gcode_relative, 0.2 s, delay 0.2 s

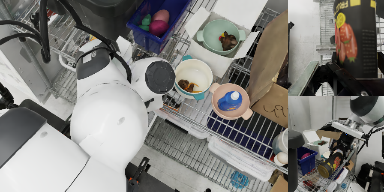R 532 57 144, 21 42 -88, 97 5 26, 67. Camera 183 -235 1110, 31 21 -93, 56 -83 0

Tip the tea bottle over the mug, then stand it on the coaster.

G91 G1 X4.7 Y-19.3 Z6.5 A0.3 B0.6 C0.1 S27.0
